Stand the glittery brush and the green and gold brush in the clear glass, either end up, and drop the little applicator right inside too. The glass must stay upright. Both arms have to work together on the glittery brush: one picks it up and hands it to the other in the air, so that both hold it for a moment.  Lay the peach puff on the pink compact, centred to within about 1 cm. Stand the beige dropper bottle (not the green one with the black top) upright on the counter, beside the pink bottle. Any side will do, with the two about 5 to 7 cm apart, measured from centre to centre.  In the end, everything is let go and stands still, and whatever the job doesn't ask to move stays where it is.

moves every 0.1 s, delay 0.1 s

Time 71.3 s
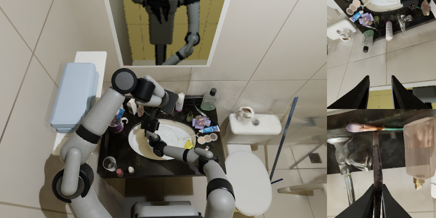C561 R487780398500527596401485504009e554727308 L507665348523589540410504543028e447641274

R500483501
R500476499
R492471488497499498492
R486472477493499497492
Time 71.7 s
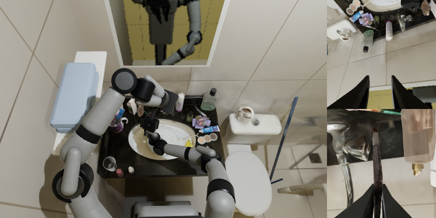C561 R486773397500528596401485505009e557723309 L507665348523589540410504543028e447641274

R479478472492497497492
R478482474492497497492
R486491482494498497492
R487492482494499497492
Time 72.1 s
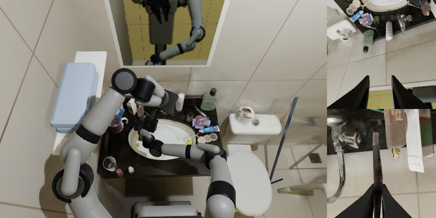C561 R479765388499537593401488504009e559716310 L507665348523589540410504543028e447641274

R485493478492499496492e499497501
R484492482494497498492e499499501
R482490482494498499492
R482491479492499498492
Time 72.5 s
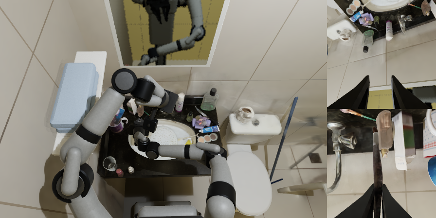C561 R474762379499546589400492503009e559714311 L507665348523589540410504543028e447641274

R484491484495498499492
R479486483496497500492
R480489478493498498492
R485491484495498499492
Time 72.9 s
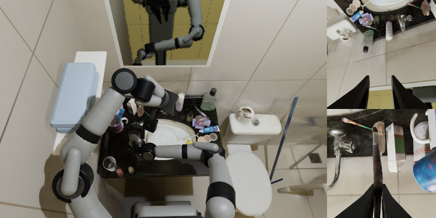C561 R469760371499554584400495502009e557712312 L507665348523589540410504543028e447641274

R480488482495497500492
R480489478493497499492
R485491485495498499492
R480488482495497500492
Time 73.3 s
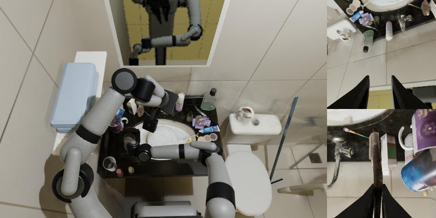C561 R463757363498561579400497500009e554710312 L507665348523589540410504543028e447641274

R479489477493498499492e486488503
R475487472492497500492e483486503
R471484471493495501492
R474488472493495501492
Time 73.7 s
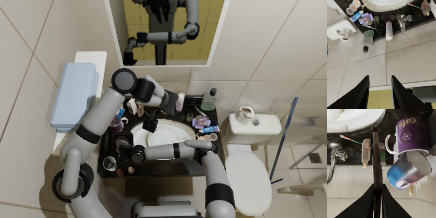C561 R455754354497569572400497498009e549707313 L507665348523589540410504543028e447641274

R476489474494496501492
R475491472494494502492e484485501
R474492471495493502492e485481501
R484492485499496502492
